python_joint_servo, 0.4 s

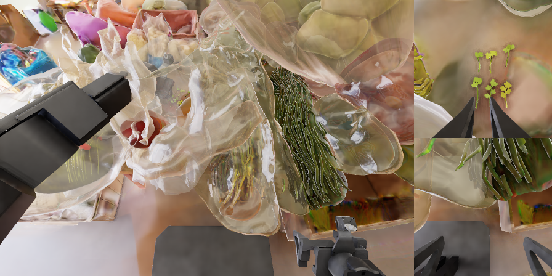R joints 51 8 -5 -123 -10 0 35, 237 -251 35, 61 0 -80, 0 -100 0, 99. L joints 48 -22 -56 52 51 -5 -52, 710 175 47, 38 -21 -90, -47 -88 1, 19. Torso joints 23. Base. Camera 219 26 566, 50 0 -87, 0 -100 0
right.servo_j([0.894, 0.140, -0.093, -2.145, -0.168, 0.001, 0.607])
right.gripper.move(0.099)
left.servo_j([0.842, -0.386, -0.985, 0.912, 0.884, -0.089, -0.905])
left.gripper.move(0.019)
torso.move(0.023)
base.move(0.000, 0.000, 0.000)

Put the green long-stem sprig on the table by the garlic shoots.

left.servo_j([0.842, -0.549, -0.916, 1.266, 0.948, 0.024, -1.107])
left.gripper.move(0.020)
